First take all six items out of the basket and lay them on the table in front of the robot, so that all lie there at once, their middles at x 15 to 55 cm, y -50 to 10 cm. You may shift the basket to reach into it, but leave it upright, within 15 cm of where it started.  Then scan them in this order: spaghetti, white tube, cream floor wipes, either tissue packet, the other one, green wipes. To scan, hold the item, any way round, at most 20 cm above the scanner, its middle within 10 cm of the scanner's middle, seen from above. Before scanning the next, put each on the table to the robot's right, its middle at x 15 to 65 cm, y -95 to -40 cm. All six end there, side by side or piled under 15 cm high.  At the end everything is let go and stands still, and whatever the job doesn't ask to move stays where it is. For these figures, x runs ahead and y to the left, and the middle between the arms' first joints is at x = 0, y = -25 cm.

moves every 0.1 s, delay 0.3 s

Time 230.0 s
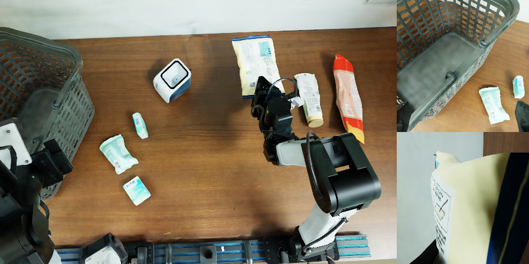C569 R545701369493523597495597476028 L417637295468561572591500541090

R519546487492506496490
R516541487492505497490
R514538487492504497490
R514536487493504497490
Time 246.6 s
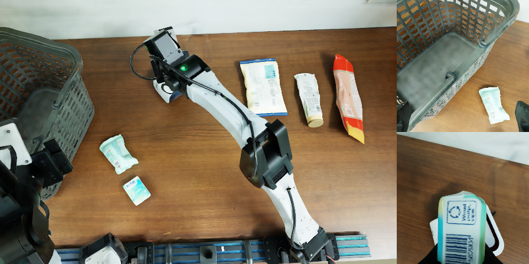C569 R476687379482572567596497529021 L417637295468561572591500541090

R499504501
R499504501
R499505501
R500507500
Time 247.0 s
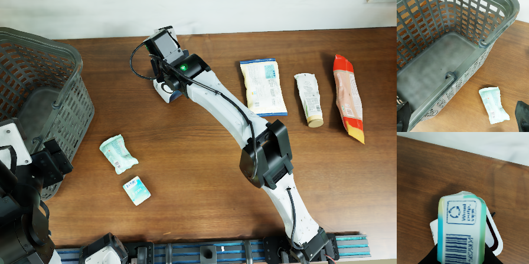C569 R476686379482571568596497529021 L417637295468561572591500541090

R500508500
R500508500
R511507493498501499490
R522504487497502499490
R534501479496503499490
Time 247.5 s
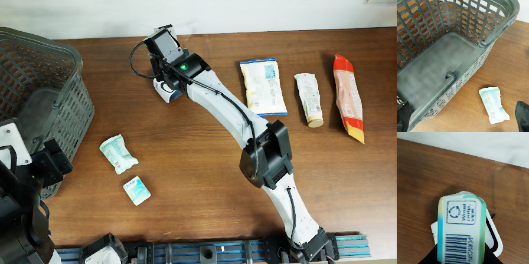C569 R476686379481571568596497529021 L417637295468561572591500541090

R539484478498503502490
R538472478500503504490
R537473476500503505490
R535483474499503504490
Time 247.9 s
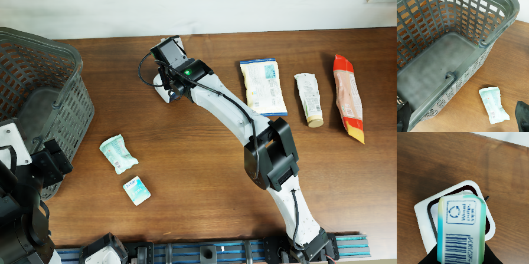C569 R487693374488577563596494526021 L417637295468561572591500541090

R534491473497503504490
R534495473497503504490
R535494473497503504490
R535493473498503504490
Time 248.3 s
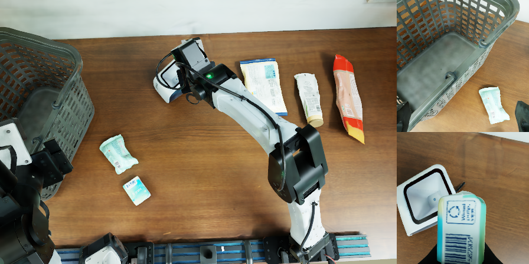C569 R499690367490578562597494522021 L417637295468561572591500541090

R534494473498503505490
R535496473498503505490
R534499473497502504490
R534500473497502504490
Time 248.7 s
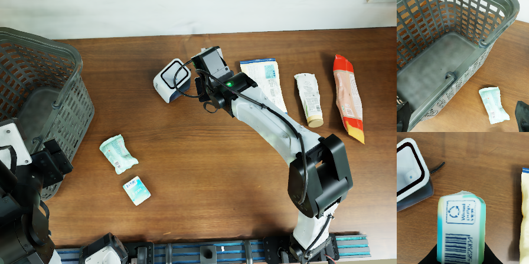C569 R512690360493580560598495518021 L417637295468561572591500541090

R533501473497502504490
R532502473498501503490
R532503473498501503490
R533505473497500503490
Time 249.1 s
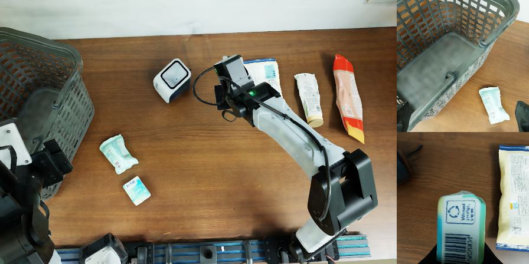C569 R523691354495582557599497513021 L417637295468561572591500541090

R532506474497500503490
R532507474497500503490
R531509473498500503490
R530509474498500503490
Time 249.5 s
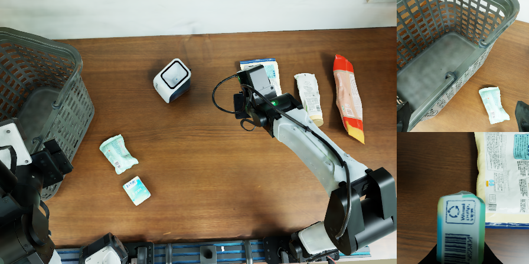C569 R538694347498584554600497508021 L417637295468561572591500541090

R530511474497500502490
R530513475497499502490
R529514475497499502490
R528516475498499503490
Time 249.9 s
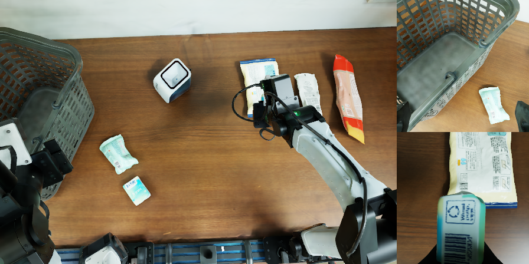C569 R551697341500586551600497503020 L417637295468561572591500541090

R527517477498499503490
R526519477498498503490
R525522480498498502490
R524525481498497502490
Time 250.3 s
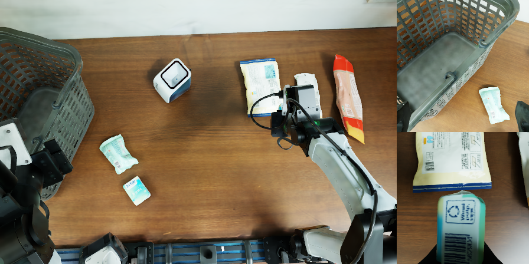C569 R563702335503587549600498499020 L417637295468561572591500541090

R522527482498497502490
R517531485498497503490
R510533489498496503490
R505534490496496503490
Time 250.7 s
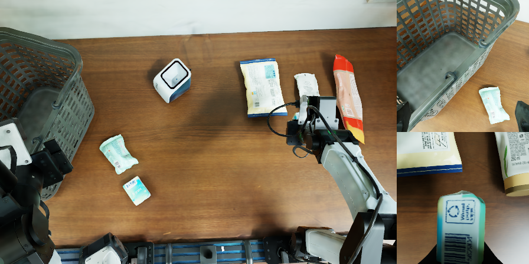C569 R575709331505588548600497495020 L417637295468561572591500541090

R502530490496496503490
R500522491498497503490
R496519491498497503490
R493519490499497503490
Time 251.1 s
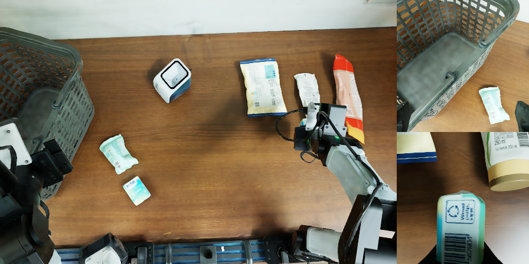C569 R579717331505589546600497496020 L417637295468561572591500541090

R492519490498497503490
R492518489498497503490
R492516491498498503490
R492515490499498503490
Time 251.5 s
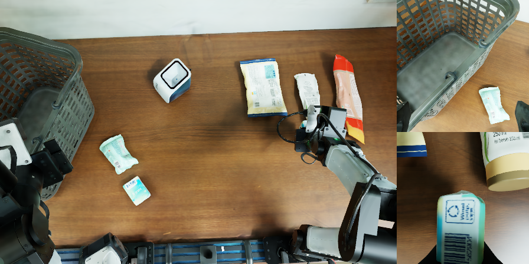C569 R580721331504589546600497497020 L417637295468561572591500541090

R492516490498498504490
R491514490498498504490
R492511490498498504490
R492508490499498503490
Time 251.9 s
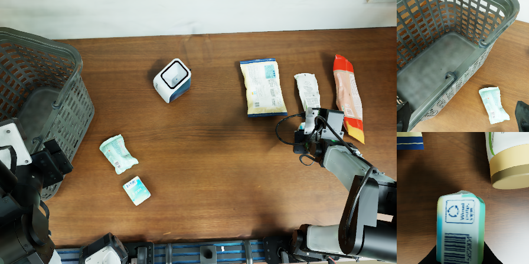C569 R580724331504589546600497497020 L417637295468561572591500541090

R492507491499498503490
R492506491499498503490
R493506491499498503490
R494504493500498503490
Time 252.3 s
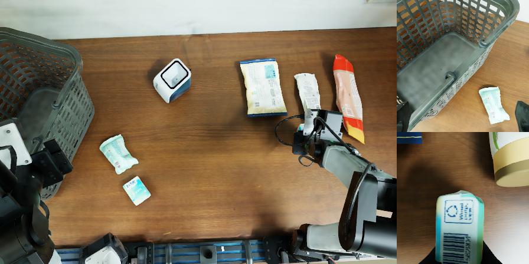C569 R580725331504589546600497497020 L417637295468561572591500541090

R496501497500499502529
R498498500501500501529
R499497501501500500522
R500498501
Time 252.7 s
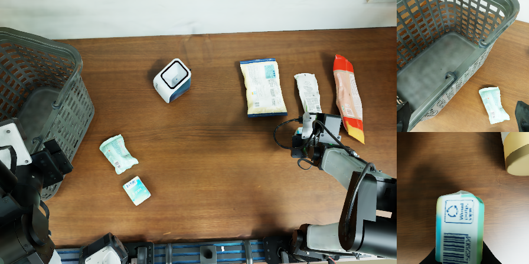C569 R578727329501590544600500499036 L417637295468561572591500541090

R500498501
hold
hold
hold
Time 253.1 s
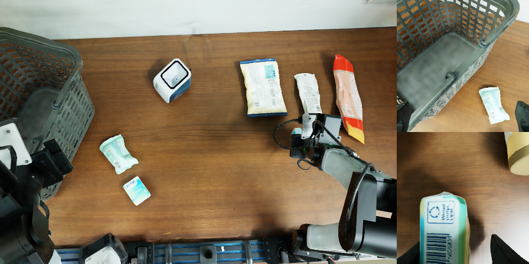C569 R578727329501589545600500499047 L417637295468561572591500541090

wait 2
R501487499
R502474498
R499453499
R496436504504499499500
R482431504505497498500
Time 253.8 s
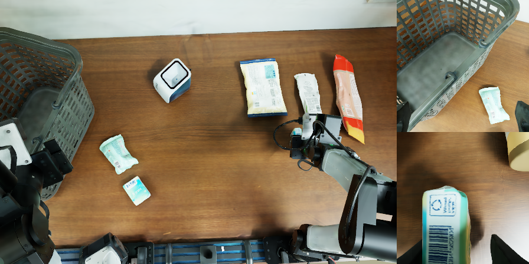C569 R577724324500591541600501499047 L417637295468561572591500541090

R468434500505495498500
R462451497503495498500
R466464497503498498500
R469473497501499498500
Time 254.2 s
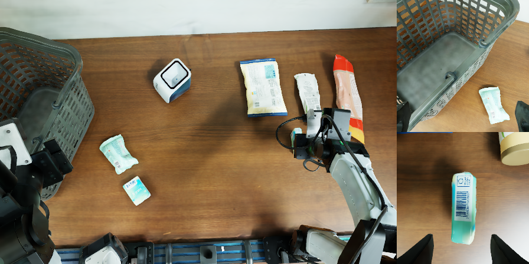C569 R569704321497591541600501506047 L417637295468561572591500541090

R468478495501500498533
R466478496502500499533
R466480496502500499515
R465481496501500499500
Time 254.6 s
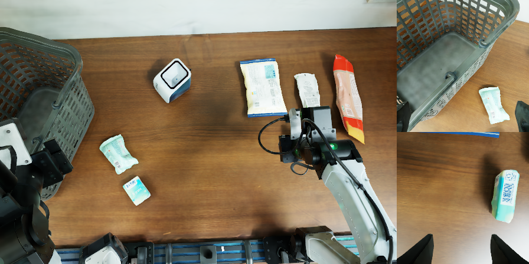C569 R558699317495592538599500514065 L417637295468561572591500541090

R464483496501500499500
R463485496501500498500
R463489495500501498500
R463491495500501498500
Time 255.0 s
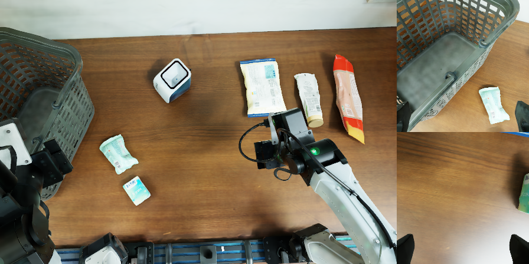C569 R543694311492593536597499523080 L417637295468561572591500541090

R463491496501501499500
R461492496501500499500
R460493495501500499500
R460494495500500499500
